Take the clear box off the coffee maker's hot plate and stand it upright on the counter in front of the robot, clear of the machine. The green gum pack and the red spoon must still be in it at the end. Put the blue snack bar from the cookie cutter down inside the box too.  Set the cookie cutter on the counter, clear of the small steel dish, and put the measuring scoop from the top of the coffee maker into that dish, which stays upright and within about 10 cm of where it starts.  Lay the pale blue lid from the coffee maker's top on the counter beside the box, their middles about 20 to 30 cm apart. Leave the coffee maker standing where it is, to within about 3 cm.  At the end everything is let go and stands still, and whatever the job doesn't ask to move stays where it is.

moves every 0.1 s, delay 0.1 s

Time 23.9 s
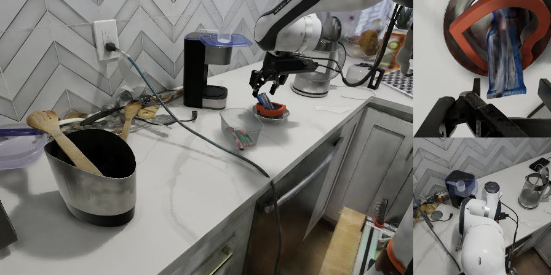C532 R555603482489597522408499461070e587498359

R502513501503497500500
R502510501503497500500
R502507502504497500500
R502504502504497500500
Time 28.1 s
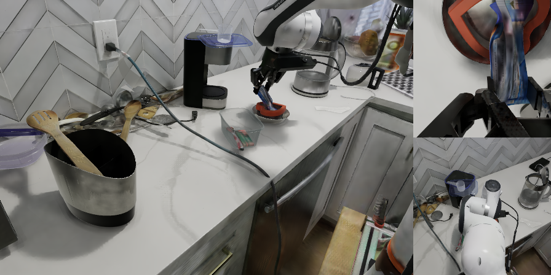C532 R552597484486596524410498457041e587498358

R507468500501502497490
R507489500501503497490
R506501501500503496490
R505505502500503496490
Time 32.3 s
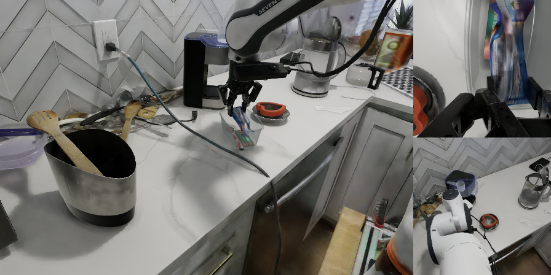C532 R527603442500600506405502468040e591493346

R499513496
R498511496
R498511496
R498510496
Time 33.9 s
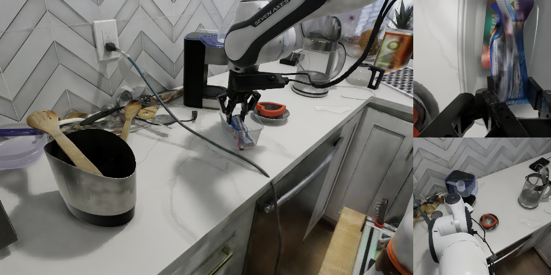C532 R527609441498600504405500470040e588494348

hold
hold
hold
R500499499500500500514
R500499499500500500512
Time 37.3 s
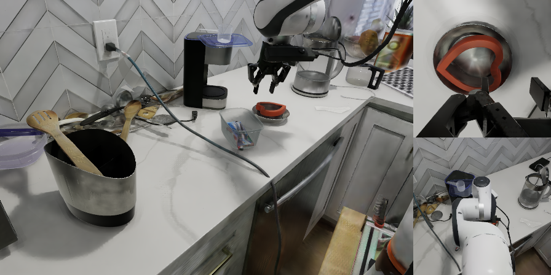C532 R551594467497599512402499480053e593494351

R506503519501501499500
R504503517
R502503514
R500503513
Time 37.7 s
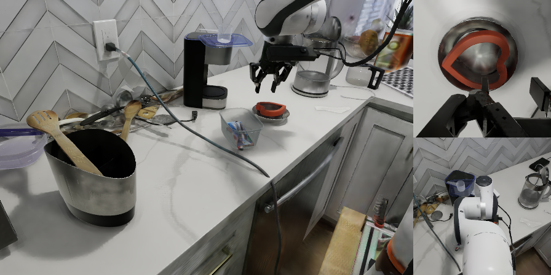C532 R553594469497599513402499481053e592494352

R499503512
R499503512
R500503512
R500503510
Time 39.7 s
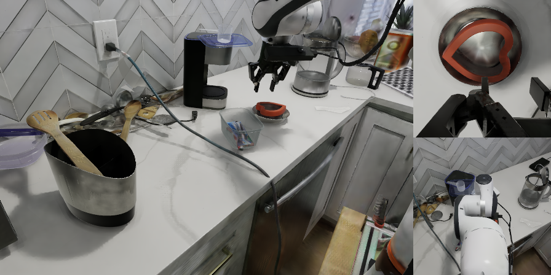C532 R553594473498599514402500481053e590495354

R501501497
R501501497
hold
hold
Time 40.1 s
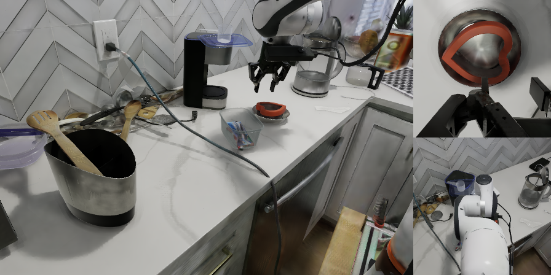C532 R553594472498599513402500481053e590495354

hold
hold
hold
R500512498500501500489
R500522496500501500489
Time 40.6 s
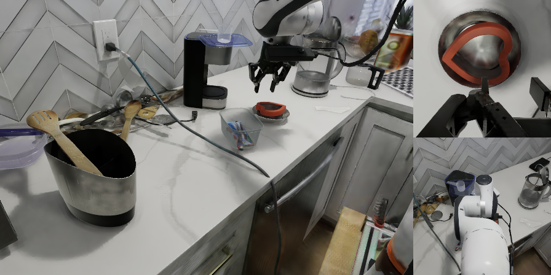C532 R553595472498599513402500481052e590495354

R500529495501502500491
R499529497
R498527500
R497523503502502501500
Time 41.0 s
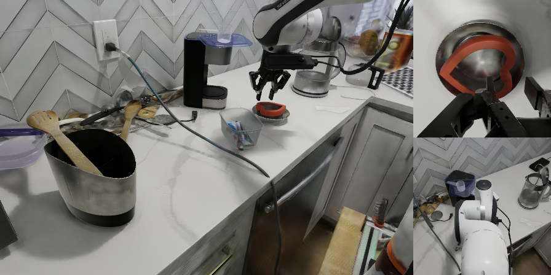C532 R554601469498599512402500481041e590495354

R497519506502502501500
R497517508
R497515508
R497515508
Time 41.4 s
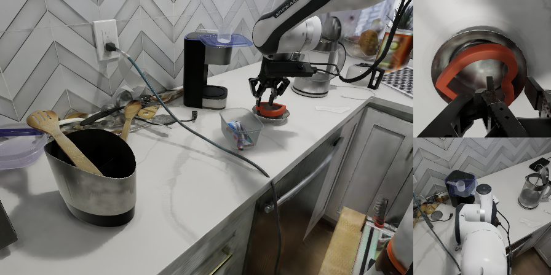C532 R554606468497599512402499482041e590496354

R497515508
R497514508
R496511508
R496508509
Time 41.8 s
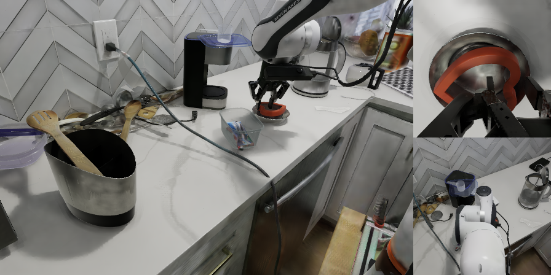C532 R554608467497599512402499483041e589496355

R496506509
R496505508
R496505508
R497505507
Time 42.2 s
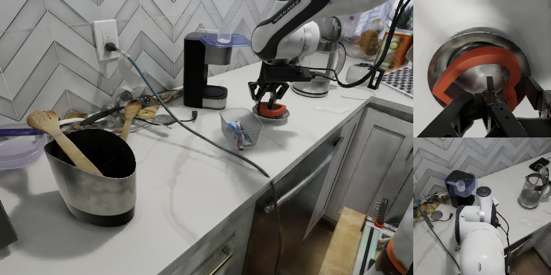C532 R554609468497599513401499483041e588496356

R498504506
R500502505
R501500504
R501498503
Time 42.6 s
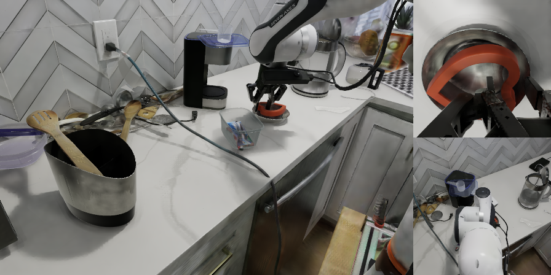C532 R553611469497599514402500483041e587497357

R501498502
R501498501
hold
hold
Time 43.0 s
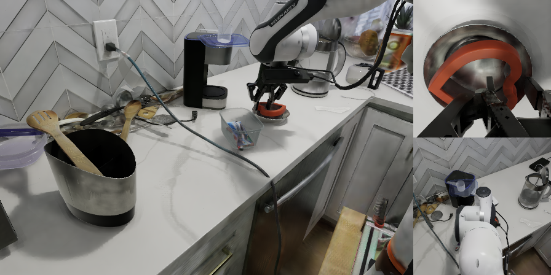C532 R553610470497599514401500483041e587497357

hold
R500500498
hold
hold
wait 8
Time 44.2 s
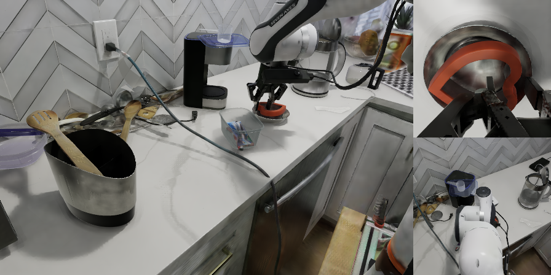C532 R553610470497599514402500483041e587497357

hold
R500499500500501500460
R500499500500501500460
R500499500500501500461
R500499500500501500471
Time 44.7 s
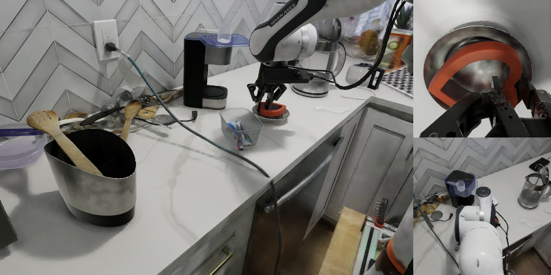C532 R553610470497599513402500483023e587497357

R500500500500501500481
R500500500500501500482
R500500500500501500482
hold
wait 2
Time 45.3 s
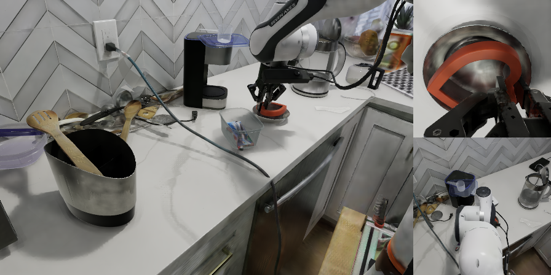C532 R553610470497599513401500483018e587497357

hold
R500485501
R501471501
R503462505
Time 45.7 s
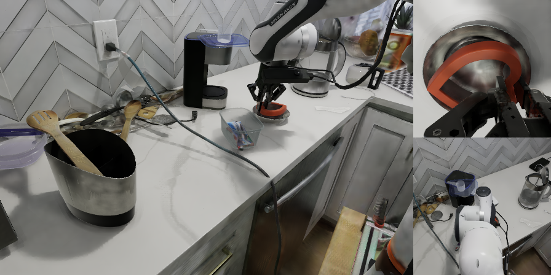C532 R553609470497599513401499484018e587497357

R507459507
R509470505
R509483503
R507494501501498497490
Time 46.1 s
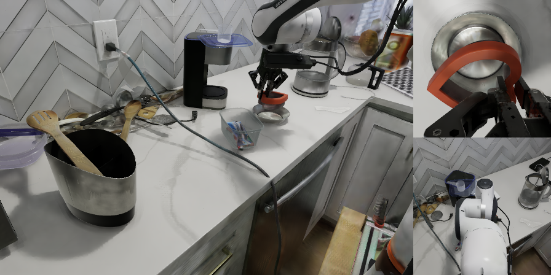C532 R553599472495599513401498485018e589496355

R506499500501498497490
R505500500501498497490
R504500500
R502500499
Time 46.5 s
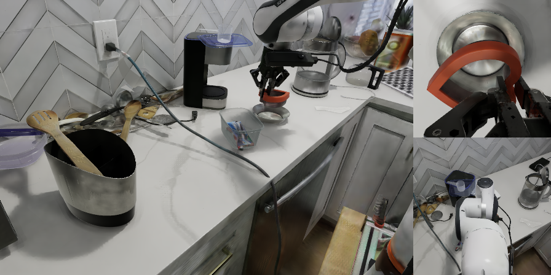C532 R554598472497599513401499483018e590496355

hold
hold
hold
hold
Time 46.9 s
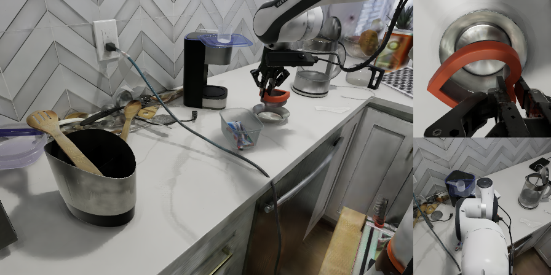C532 R554598472498599514402501483018e590496355

R508500511
R516500524501500501490
R523500534502500501490
R526501544
R525504550503499501490
R522506552503498501490
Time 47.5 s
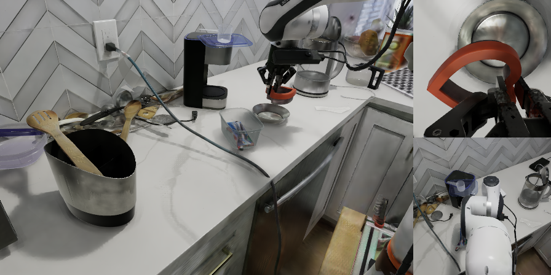C532 R562597478498599515401501485018e590497357

R520507553503498501490
R520507554503498501490
R519507554503498501490
R517514549502498501490
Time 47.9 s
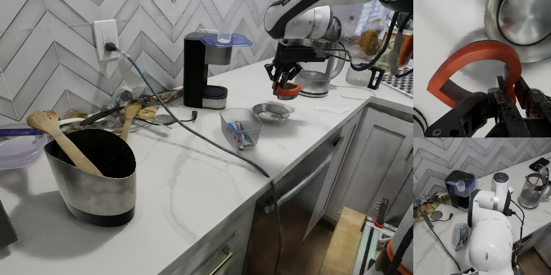C532 R570597490498598518401501485018e588500364

R513520543502497501490
R509523536501497502490
R504521530501497502490
R500520524502497502490
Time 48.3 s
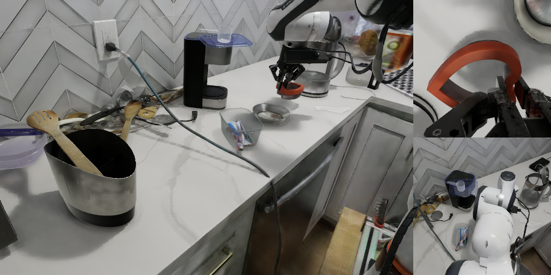C532 R576601499499598519401501485018e586505371

R497519520502497502490
R494517517502497502490
R494516515503498502490
R495515515503498502490
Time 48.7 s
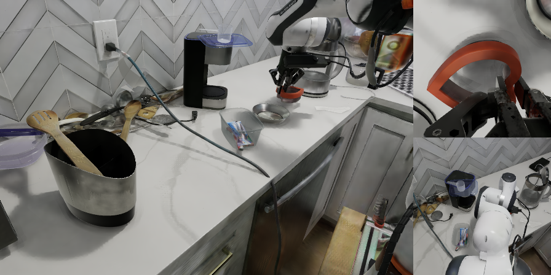C532 R577606501499598518401501485018e585507375

R495515515503498502490
R496515514503498502490
R496514514503498502490
R496511513503497503490
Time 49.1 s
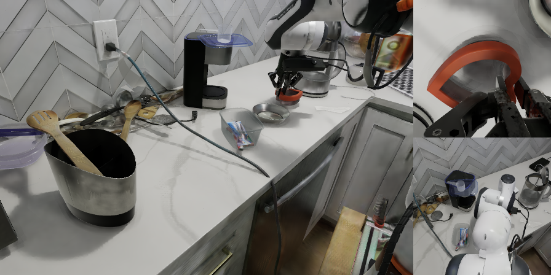C532 R577609502499598518401502485018e584508376

R496508512503497503490
R496506512503498503490
R497505511503498502490
R496505511503498502490
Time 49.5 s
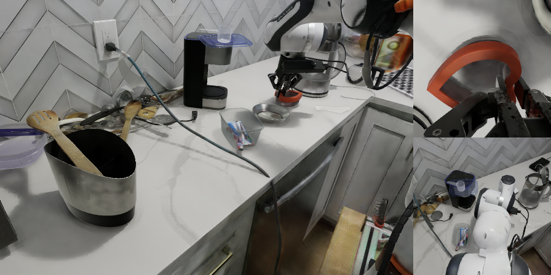C532 R577610502499598518401501485018e584509376

R497505509502498502490
R498504507
R499502505
R500500504
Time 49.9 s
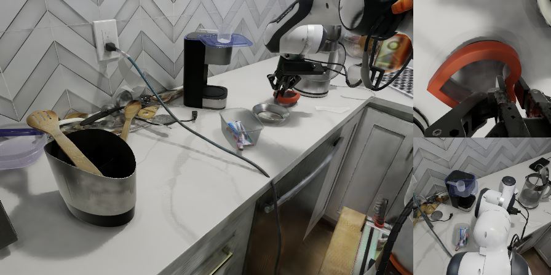C532 R576611504496598520401500483018e584510378

R499499501
hold
hold
hold
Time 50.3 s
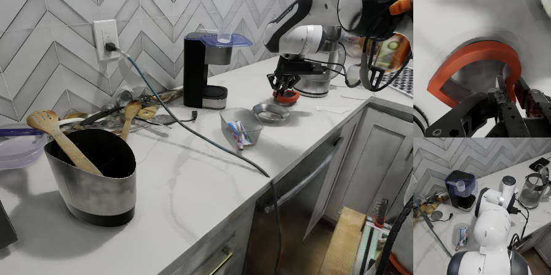C532 R576611505496598521401500483018e583510378

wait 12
R500500498499500500540
R500500498499500500540
R500500499500500500540
R500499499500500500540
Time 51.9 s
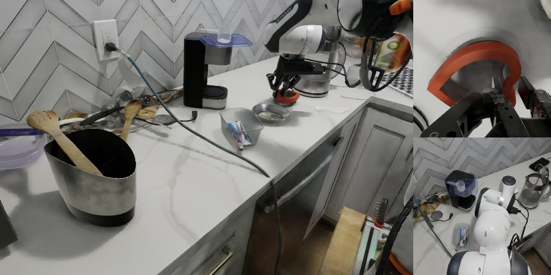C532 R576612505496598520401500483031e583510378

R500499499500500500540
R500499499500500500530
R500499499500500500522
R501500499500500500512
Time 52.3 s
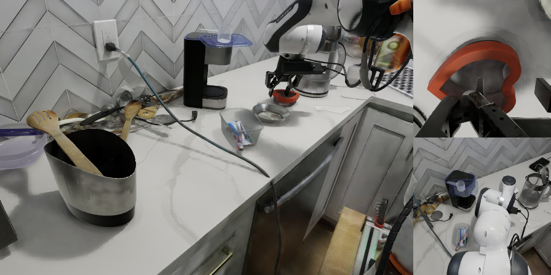C532 R576611505496598520401500483068e583510378

hold
hold
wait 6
R499476499
R498453499500499500500
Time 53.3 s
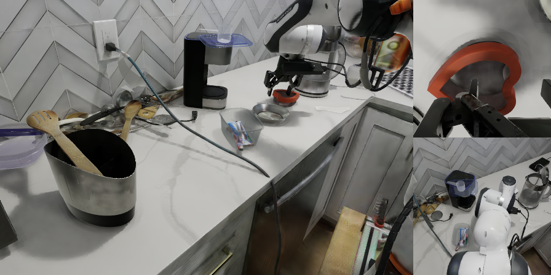C532 R576611505496598520401499483075e584510377

R490433493502493501500
R483423488504488501500
R475423482505483502500
R470427478506479502500
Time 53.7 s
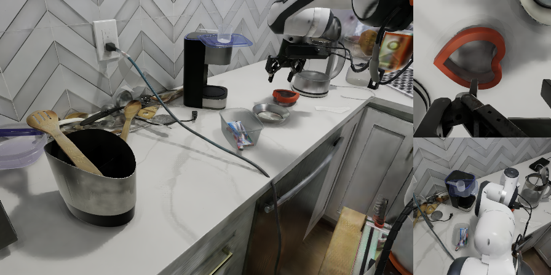C532 R573594503492597522403497477075e587505372

R468432475506477503500
R468435474506476503500
R468437474506476503500
R468436475506476503500
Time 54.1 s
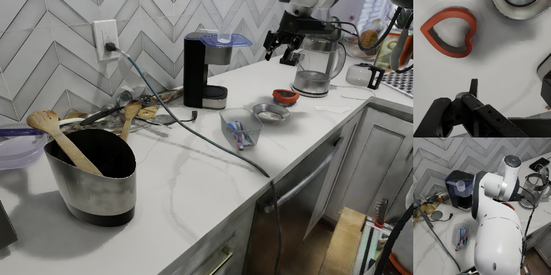C532 R564572497483595525410495457075e592498362

R464437475507476503500
R461438476507476504500
R453442477507475504500
R447446478507474505500
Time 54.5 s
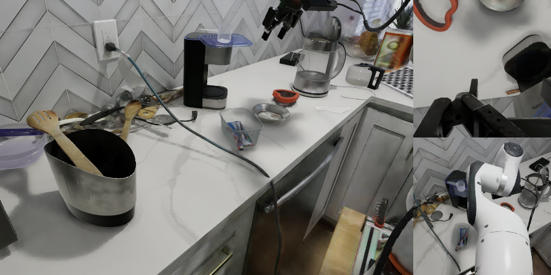C532 R554552488473593526423496437075e596494353

R446459482507477504500
R448470486506479504500
R452480489505482503500
R463487495504487502500
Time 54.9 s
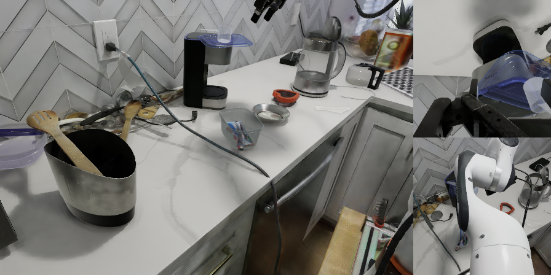C532 R540539481464590525439497421075e597493349

R468492497503489502500
R471495499503491502500
R472497499503492502500
R474498500502493502500
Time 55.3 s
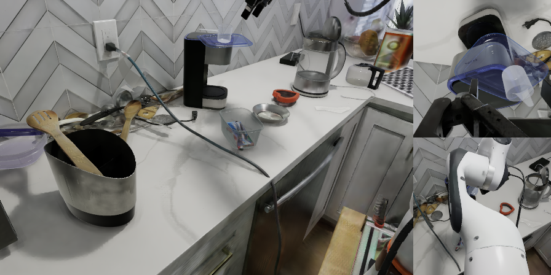C532 R532537478460589523447498415075e596493349

R477498502502494502500
R480498504503495502500
R482498505503496501500
R483498506503496501500
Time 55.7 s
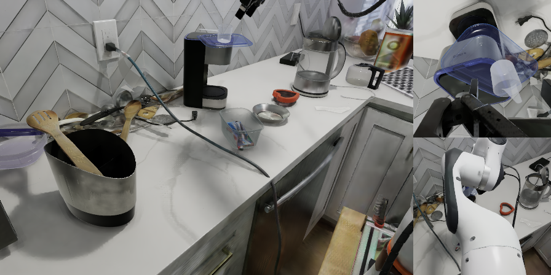C532 R527537475458588521452498413075e596493348

R482498506503496501500
R482498507503496502500
R485498508502497502500
R488499509502498502500
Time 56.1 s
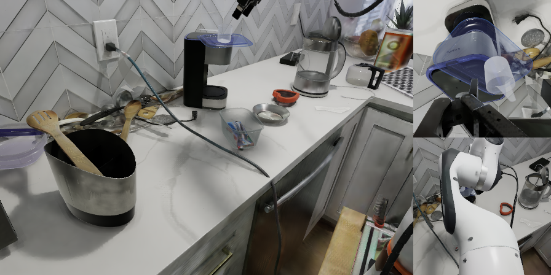C532 R524536474457588521455498411075e595493348

R490499510
R491499511
R491499511
R491499511
